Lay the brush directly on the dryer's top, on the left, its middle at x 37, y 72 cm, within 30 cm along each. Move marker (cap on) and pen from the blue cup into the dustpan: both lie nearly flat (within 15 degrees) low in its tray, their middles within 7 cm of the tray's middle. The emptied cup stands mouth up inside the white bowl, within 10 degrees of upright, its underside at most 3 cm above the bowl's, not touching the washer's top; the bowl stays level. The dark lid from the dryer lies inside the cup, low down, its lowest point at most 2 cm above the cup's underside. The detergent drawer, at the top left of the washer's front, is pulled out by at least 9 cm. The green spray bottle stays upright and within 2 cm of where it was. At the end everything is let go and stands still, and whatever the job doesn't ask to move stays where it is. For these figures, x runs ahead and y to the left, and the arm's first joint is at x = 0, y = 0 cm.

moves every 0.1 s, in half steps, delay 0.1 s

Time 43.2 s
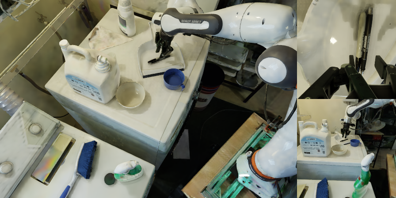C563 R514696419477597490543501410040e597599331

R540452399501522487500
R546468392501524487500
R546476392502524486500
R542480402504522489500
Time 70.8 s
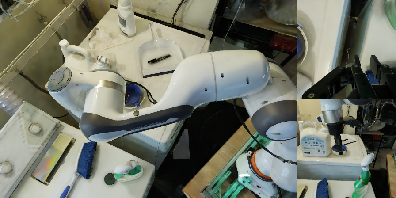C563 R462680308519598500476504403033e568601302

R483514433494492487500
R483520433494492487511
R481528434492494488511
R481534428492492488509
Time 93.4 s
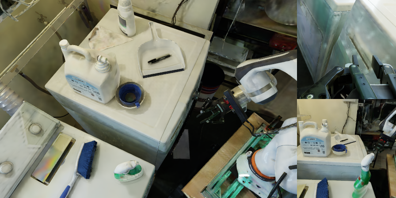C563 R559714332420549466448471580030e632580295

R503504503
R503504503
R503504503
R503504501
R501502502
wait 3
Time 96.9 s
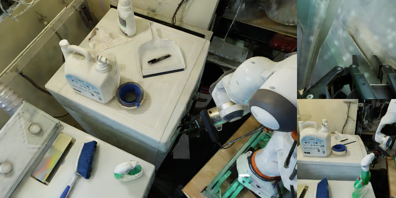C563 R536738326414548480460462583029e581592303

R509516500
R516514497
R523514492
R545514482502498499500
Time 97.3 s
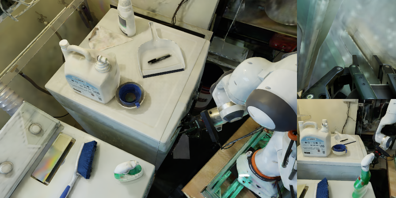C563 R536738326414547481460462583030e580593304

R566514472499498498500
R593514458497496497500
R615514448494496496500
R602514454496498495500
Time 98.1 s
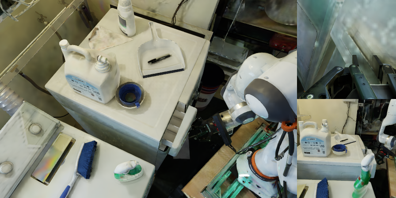C563 R551738319414545476458464583030e582593309

R572514470498498495500
R566514472
R565514473
R563514474
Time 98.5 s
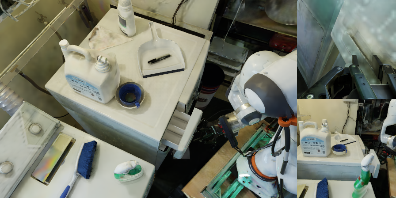C563 R556737316414545475457465583030e583593311

R561514475
R557514476
R556514477499500494500
R556514477
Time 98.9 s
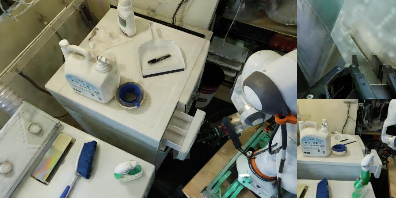C563 R559737315414544474457465583030e583594312

R552514479
R546514481
R543514483
R539514485
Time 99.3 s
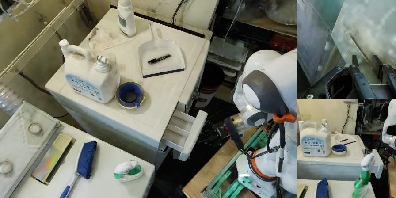C563 R561737314414544474457465583030e584594313

R539514485
R537514485
R537514485
R537514485
R537514485
R537496494
R537478503
R546454525497496493500
R548434544494492492500
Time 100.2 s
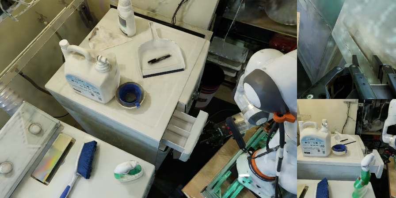C563 R565736315416546472454467582030e589591311

R548414564490488493500
R542396578489486496500
R531392578499486492512e848452385
R521392576508488488512e828478357
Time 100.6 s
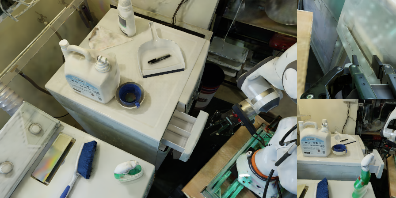C563 R576727324426553459441479578032e611583303

R506384576520490486525e780502332
R500374583528490485516
R505374583532490479531
R515382577532488474522
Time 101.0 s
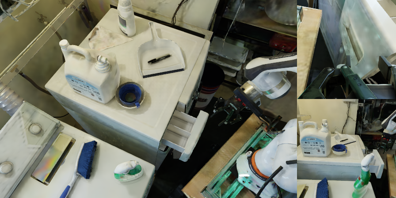C563 R579712335436563456432481571060e640581287

R522390569533486470528
R527394560527482468519
R525424535518486477515
R521454517509492487509
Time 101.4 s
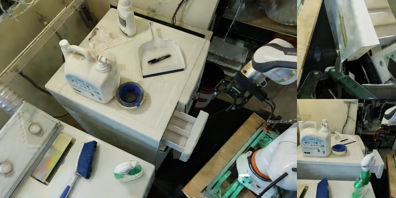C563 R580698346451578463424482562088e648583274

R520480500502496495500
R521492493
R518492492
R518492492
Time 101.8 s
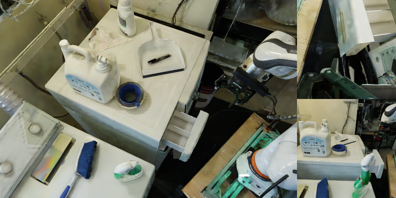C563 R581696346453580463423483561088e648583272

R513492494
R507492497
R501492497
R499496498
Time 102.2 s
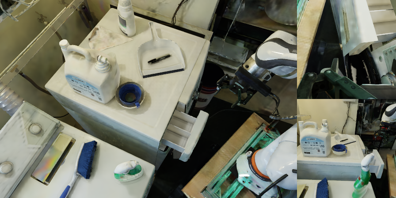C563 R583695346453580462423484561088e649584271

hold
hold
hold
hold
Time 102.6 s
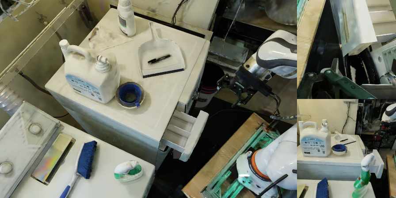C563 R583695346453580462423483561088e649584271

hold
hold
hold
hold
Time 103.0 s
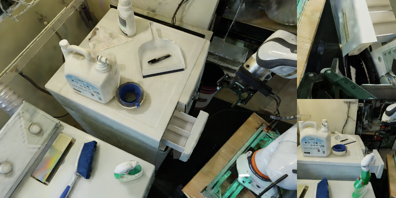C563 R583695346453580462423483561088e649584271

hold
hold
hold
hold
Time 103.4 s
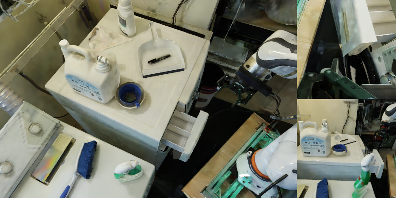C563 R583695346453580462423483561088e649584271

hold
hold
hold
hold
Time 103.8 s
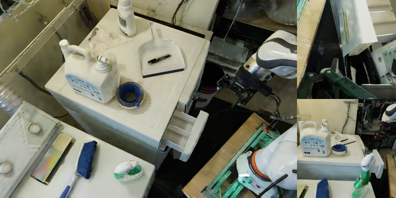C563 R583695345453580462422483561088e649584271

done
